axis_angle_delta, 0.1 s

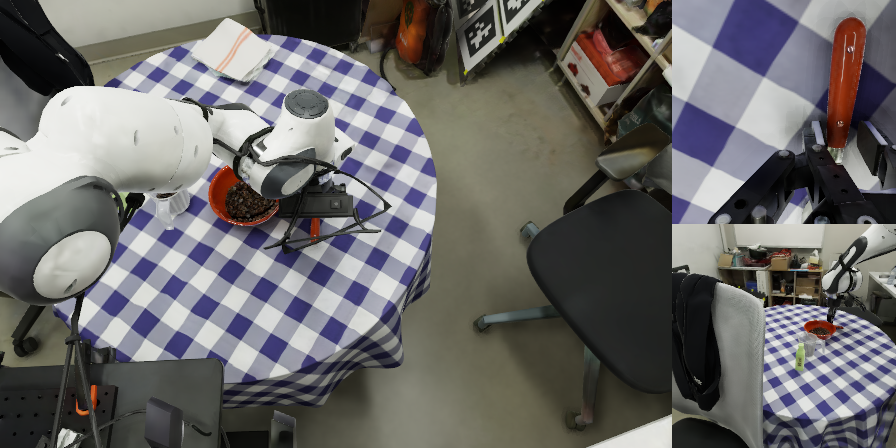R 522 -483 14, 0 0 -100, 5 100 0, 31. Camera 15 -503 931, 46 -2 -89, -5 -100 0

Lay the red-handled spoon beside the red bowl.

position: -0.1 0.2 2.3; rotation: 0.64 0.74 -0.22 0.1; gripper: 3.1
